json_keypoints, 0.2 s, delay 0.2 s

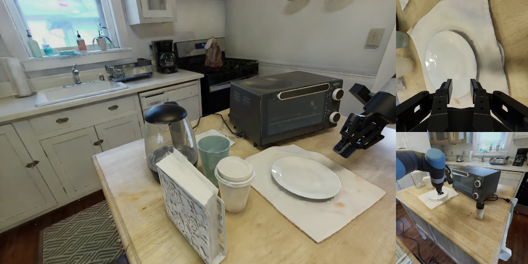R 412 -94 93, 29 50 -81, -36 -73 -58, 29. Camera 310 470 400, 71 -53 -47, -63 -78 -6
{"arm": {"points": [377.2, -154.1, 190.8, 420.8, -75.9, 107.2, 403.2, -111.7, 78.9]}}

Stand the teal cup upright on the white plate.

{"arm": {"points": [467.9, -106.4, 230.5, 486.5, -36.1, 131.9, 474.1, -78.7, 111.3]}}
